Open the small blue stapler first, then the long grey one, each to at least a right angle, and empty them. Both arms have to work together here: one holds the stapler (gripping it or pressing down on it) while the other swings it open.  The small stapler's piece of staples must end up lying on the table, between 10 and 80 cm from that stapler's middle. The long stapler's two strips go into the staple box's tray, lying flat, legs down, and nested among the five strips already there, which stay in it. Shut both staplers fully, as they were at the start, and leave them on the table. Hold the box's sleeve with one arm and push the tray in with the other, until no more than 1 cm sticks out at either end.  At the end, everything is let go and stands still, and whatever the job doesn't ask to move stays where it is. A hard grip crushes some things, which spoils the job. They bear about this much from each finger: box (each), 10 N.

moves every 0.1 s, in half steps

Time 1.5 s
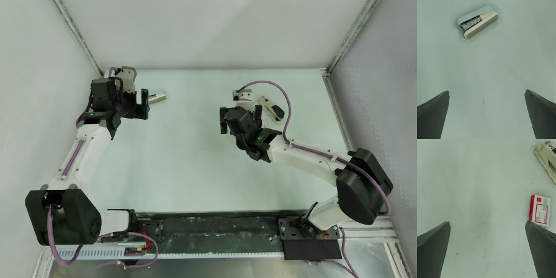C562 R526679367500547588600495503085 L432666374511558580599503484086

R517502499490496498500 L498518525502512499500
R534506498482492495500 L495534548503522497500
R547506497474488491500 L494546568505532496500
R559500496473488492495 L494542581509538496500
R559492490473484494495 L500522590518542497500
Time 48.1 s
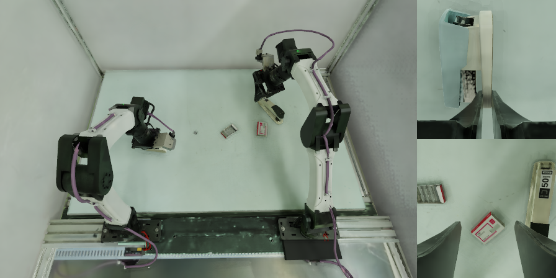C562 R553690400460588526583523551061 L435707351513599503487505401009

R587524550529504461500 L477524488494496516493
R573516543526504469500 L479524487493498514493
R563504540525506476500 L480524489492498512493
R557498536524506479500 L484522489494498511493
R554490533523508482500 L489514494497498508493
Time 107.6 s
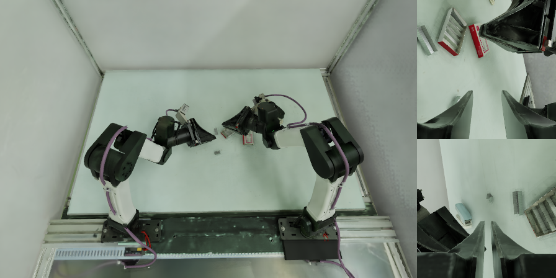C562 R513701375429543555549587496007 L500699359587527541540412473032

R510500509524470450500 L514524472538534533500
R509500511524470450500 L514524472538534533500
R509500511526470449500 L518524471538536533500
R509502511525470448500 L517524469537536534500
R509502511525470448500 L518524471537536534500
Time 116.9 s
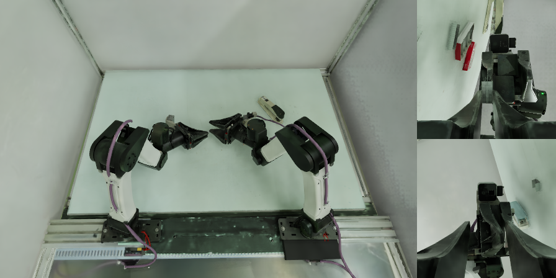C562 R499697370424519562500595470041 L494701364579525557507406533011

R506516489 L493474529495476485500
R504516489 L496474526505484491500
R503510497 L498478520508490494500
R502504499 L499480518510492498500
L498482516510492498500
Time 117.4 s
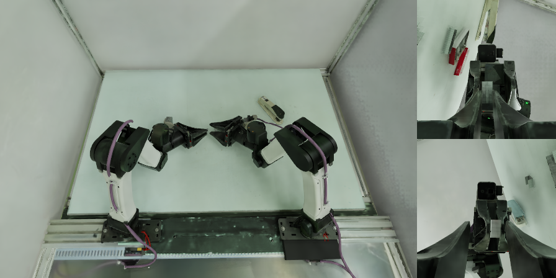C562 R500699369424521562499595468041 L493700366576524561500407537011

L499484513511494500500
L500486511508496499500
L501490506
L502494504
hold
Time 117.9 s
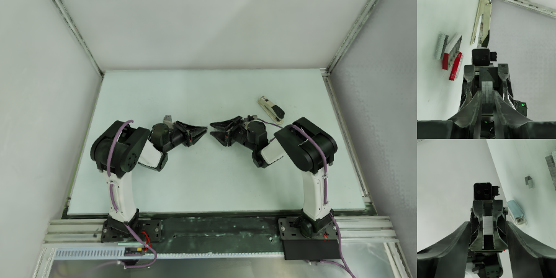C562 R500699369424521562499595468041 L493698367574521564499406533011

hold
hold
R494500502500498500492
R488502507500498500492
R484502509502498499494
R481502511502498499490
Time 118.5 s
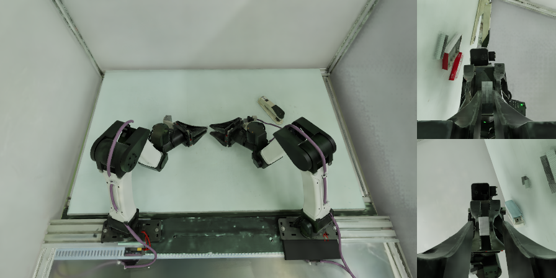C562 R499701368424522561500594466032 L493698367574521564499406533011

R477494517503498501490
R475488522505498502493
R479488522
R485492515
R488492512
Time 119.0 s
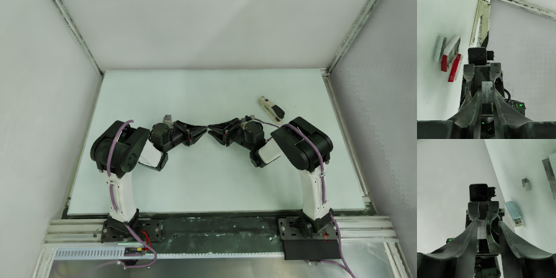C562 R498701369424521561500594467024 L493698368573521564498405533011

R488490512 L501502497
R488490512 L501502497
R488490512 L501502497
R489490509 L502502495
R490492507 L504502494
R493494503 L505504491
R494494502 L507504491
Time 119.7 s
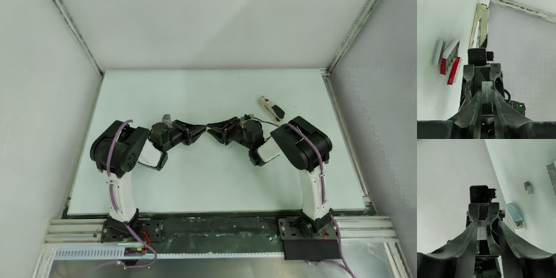C562 R497701371424521561500594467024 L492698369572521566498405532011

R496492502 L506504489
R496494500 L508504488
R496494500 L508504488
R496494500 L507504491
R496494500 L507504491
R498494501 L507504491
R498494501 L507504491
R498494501 L507504491
R498494501 L507502491
R498494501 L507502491
R504492494 L507502491
R509490490 L507502491
R510490489 L505502491
R510486489503500501514 L505502491
R510482489503500501514 L505502491
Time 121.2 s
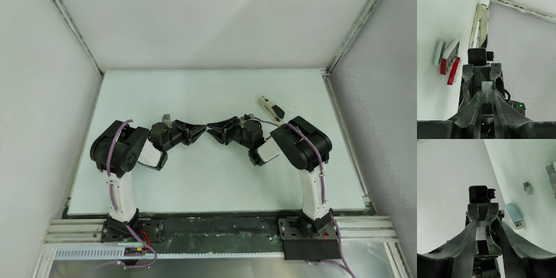C562 R496701371424522561501594467032 L493697368574521564498405532011

R510482489501500502511 L505502491
R512480493 L494506502
R515482500 L470506531500480504500
R512482503 L463506540500476504500
R509484507 L467506538500476504500
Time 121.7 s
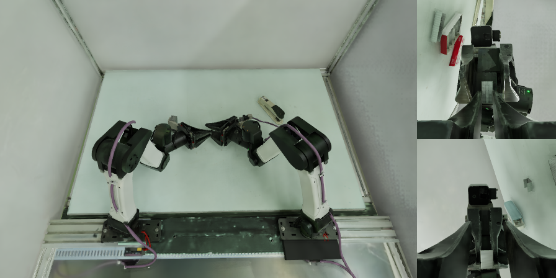C562 R495700370423521560501595468037 L497698363580521556501406534011

R507486510 L473502533502480504500
R509490507 L484500522503484501500
R515496504 L491498515503490501500
R520504500 L497496508
R520504500495504498500 L500494504
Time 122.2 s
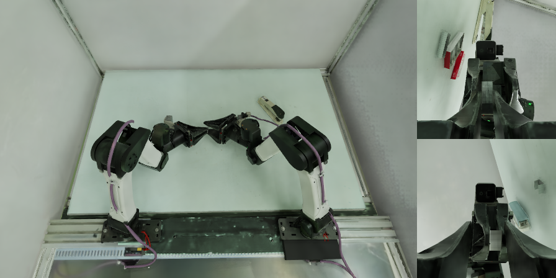C562 R494698371422519560500595470038 L493699367574522563500406534011

R520504500495504498500 L501494502
R520504500495504498500 L502494499
R520504500495504498500 L504494498
R516504497 L504494498
R514504496 L502494499
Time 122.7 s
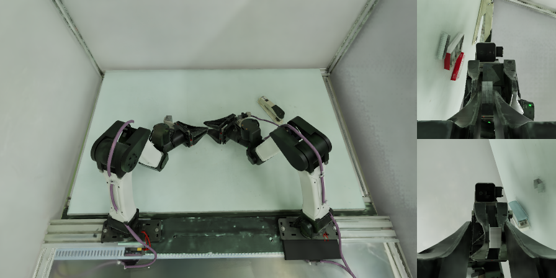C562 R494698370422520560500595469038 L493699367574522563500406533011

R514506498 L502494499
R511506500 L502496499
R507506501 L502496499
L504498498
L502498499
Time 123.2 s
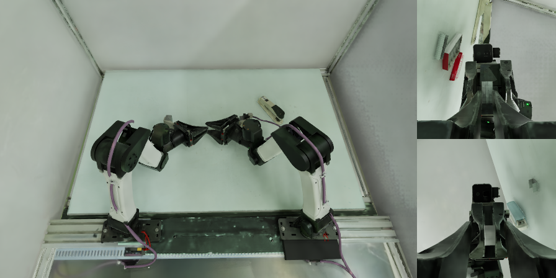C562 R496699370423521560501595468038 L493698367574521564499405533011

hold
R500498500501500502471
R500498500501500502471
R500498500501500502479
R498496501503500501492
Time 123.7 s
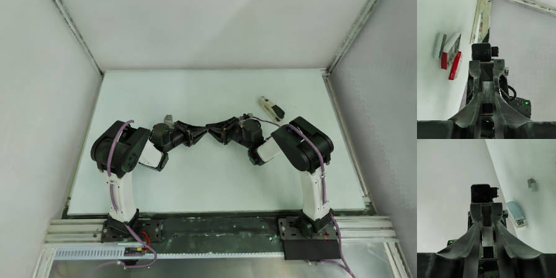C562 R496699370423522560501595468018 L494698367575521563499405532011

R498496501503500501492
R498496501503500501492
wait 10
R498498501501500502514
R500498500501500502513
R499498498500498500511 L501504497
R498508496
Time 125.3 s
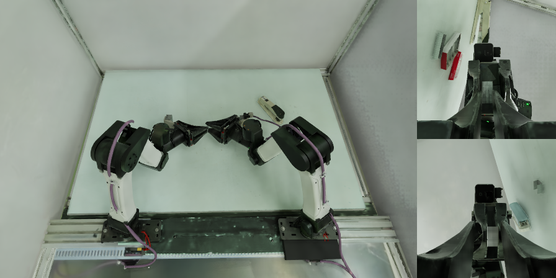C562 R496698371424519562500595470030 L494698367575521563499405532011

R498508496
R498508496
R503510501
R506510504
R506510504
R506510504
R504510505
R504510505
R502510504
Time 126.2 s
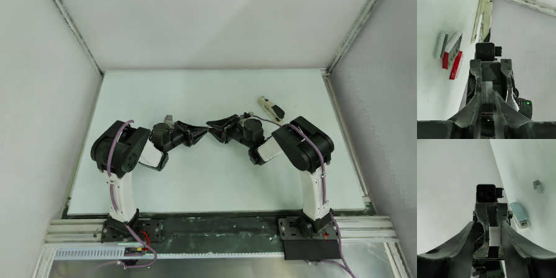C562 R496698371423519561500595469030 L494698367575522563499406533011

R501510502
R499508503
R499506503
R499504503
hold
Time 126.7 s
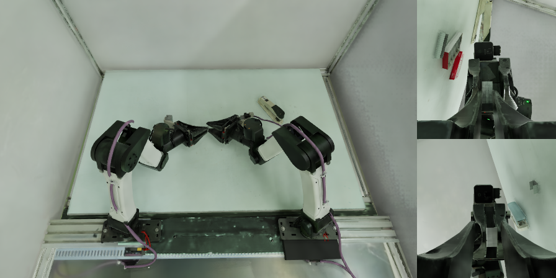C562 R496699371423521560500595468030 L494698367575522563499406533011

hold
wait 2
R500506500
R500508500
R500504500500500500479
R500500500503500501479
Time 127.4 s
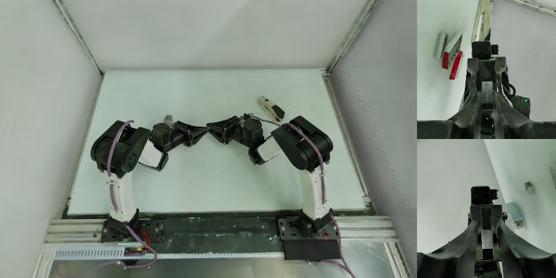C562 R496700371423522560501594467018 L494698367575522563499406533011

R498494501503500501485
R498496501
R500494500
R500494500
R500496500
R500496500
R500496500
R500496500
L500500500500500500522
L500500500500500500522
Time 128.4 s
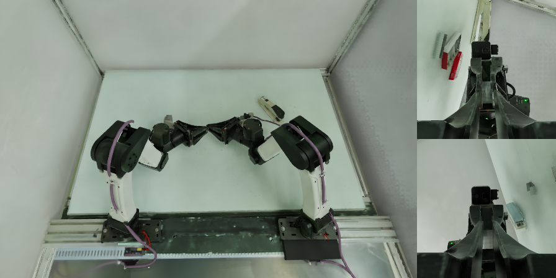C562 R496700371423521560501595468011 L493698367575521563499405532023

L500500500500500500517
hold
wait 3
L477496482
L455490461
L453488457
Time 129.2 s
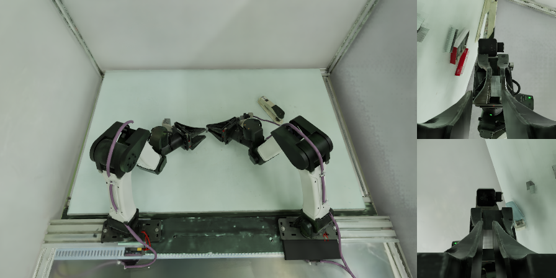C562 R496700371423521560501595468011 L490700364574524563499407536033

L464472472508502514500
L482470484515504529500
R505498502506496489500 L494478485516506543500
R511498500514490477500 L492494482511504552500
R513498501520484465500 L492520482506502559500
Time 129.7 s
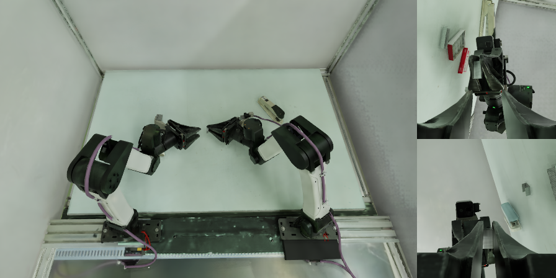C562 R497702371423524559507595470011 L486693361569528566515404526033

R513490501524480459500 L495534478502500560500
R509480500527474456500 L498532481503500562500
R507482497528472453500 L499524487507498560500
R513494494524472450500 L499518492509498561500
R517504493522472449500 L497516493511498561500
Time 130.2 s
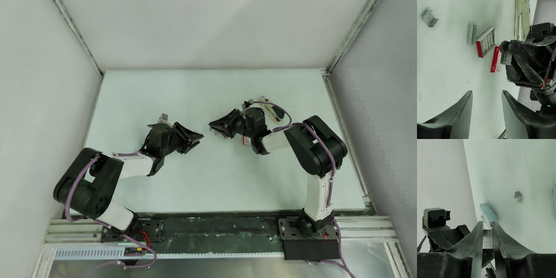C562 R500699373424533555532594489011 L488698357558547566546414522033

R520508491522472449500 L495516493509496561500
R520506491522472449500 L495514493511496561500
R520502491522470449500 L495512493511496561495
R521500493522470449500 L493510494513494560495
R524498494522472451500 L492508497513494560495
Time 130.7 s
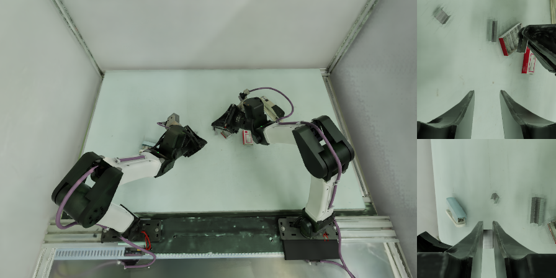C562 R503700375427547550558581508011 L490702354541560569572432516028

R527502493522472449500 L491504500513494560500
R527504493522474449500 L492504501513494560500
R529504496522474449500 L489510500511494561500
R528502499524476450500 L486520497510492563500
R527502497524474450500 L482522495511492565500
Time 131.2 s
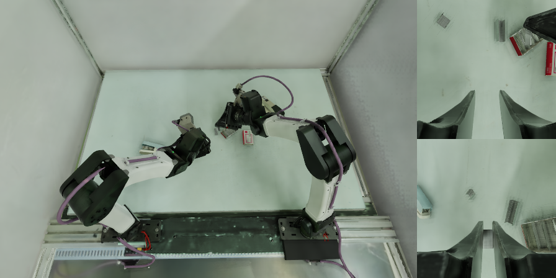C562 R507703376434559547574561528011 L493703352522564574590457511027

R524504496524474450500 L480516498511492565500
R522506495523474448500 L478510501513492564500
R519508494525474448500 L476506504512492562500
R513514490523474448500 L475504502513492564500
R513520490522476449500 L473500503508494549500
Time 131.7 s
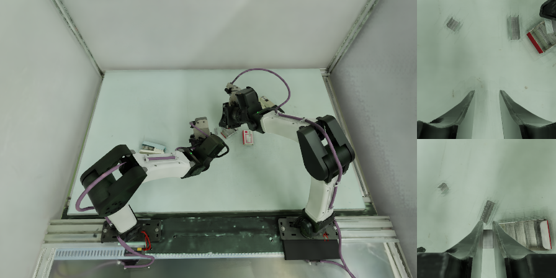C562 R511704378445568549582533546011 L494706352501562578599487509027

R514522492519478453500 L473494503506494534500
R512520493516482461500 L473490503505494522500
R510524493513484464500 L479490502503494516500
R509530492511486465500 L484490503503496512500
R507534491511484465500 L486490502500496511500
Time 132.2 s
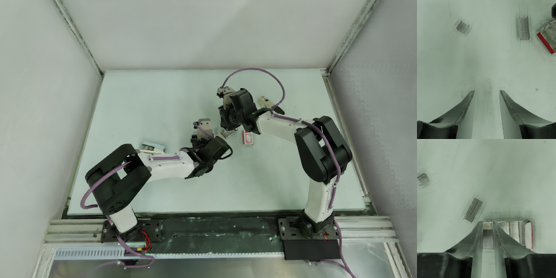C562 R512706379454572552581511557011 L492706352495560580599496510027

R504530489506488469500 L490492502501496508500
R504524489503492477500 L494494501501498506500
R504516489500496485500 L496498500
R503512492497498488500 L497502497
R502512490496498491500
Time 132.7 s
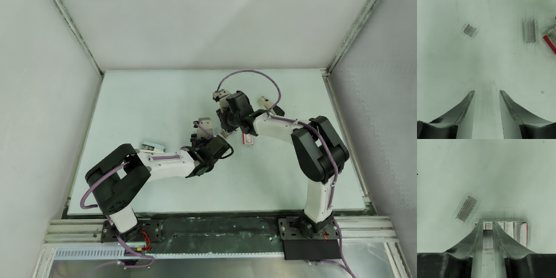C562 R513708379458573554580501560011 L490705352491560580599499511027

R500512489495498493500
R499512487495498493500
R500510489496498495500
R499506494
hold
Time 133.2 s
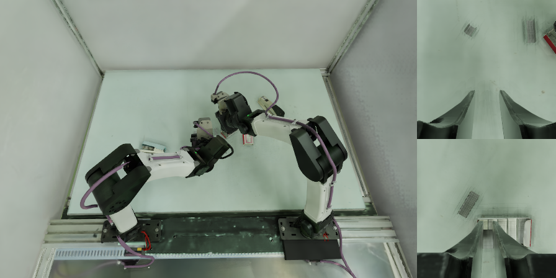C562 R513709377460576552579500561011 L490705352491560580599499511027

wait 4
R503504501
R504510498
R506516498
R507522497499502503500
R507522497
R508520494
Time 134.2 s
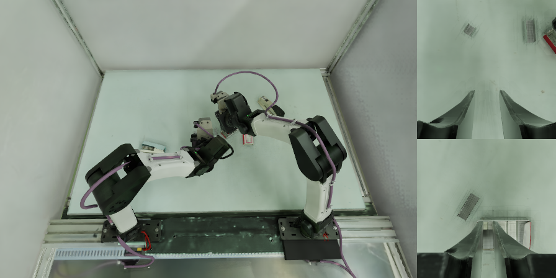C562 R512709378460575552579500561011 L490705352491560580599499511027

R507520491
R507520491
R509520490
R509520490
R506518489
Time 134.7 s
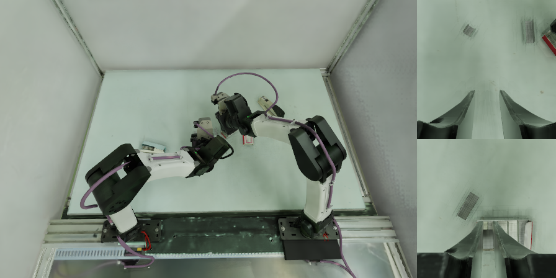C562 R513711377460575552579500561011 L490705352492559580599499511027

R503512492
R501504497
hold
hold
hold
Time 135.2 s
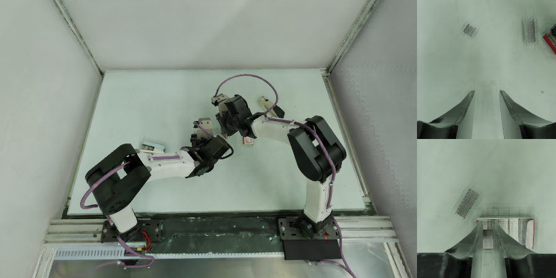C562 R513712377460575552579500561011 L490705352491560580599499511027

hold
R502504499
R503508501
R503512501497502499500
R503514501
R503512501
R502506504
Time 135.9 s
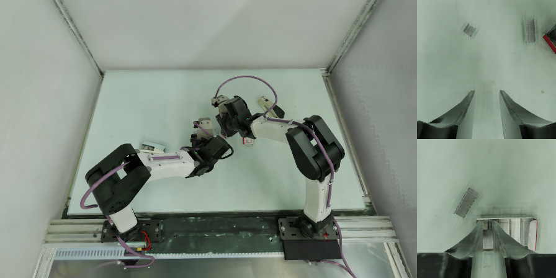C562 R513714376460576551579500561011 L490705352492560580599499511027

R502500504
R502500504
R502500504500500500504
R502500504
hold
hold
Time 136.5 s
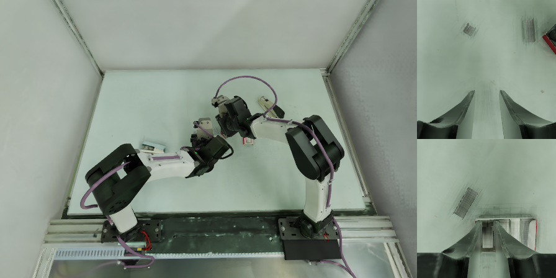C562 R513714376461576551579500561014 L490705352492560580599499511027

R500498504
R499496503
R499496503
R499496503
R499482503
R499468503
R499454503
R499440503
R503432497497506512500
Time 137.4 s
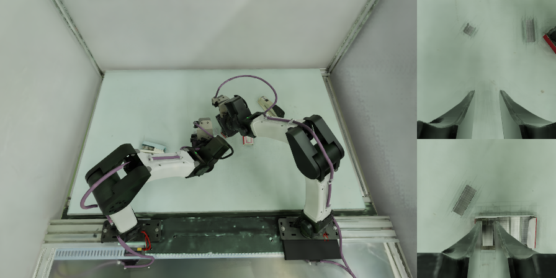C562 R514714376462578549580501561014 L490705352492560580599499511027

R509426490490510526500
R516424478484516538500
R522428466479518542500
R528442444475518543505
R525454432471516543505
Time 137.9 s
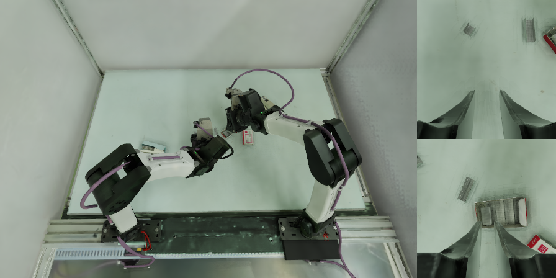C562 R519705373452574547584522550017 L490705352492560580599499511027

R525458426472516545510
R523452431472516547507
R523450431475516548511 L513500525
R520448435476516550507 L528500549
R518452436478516549511 L544502570
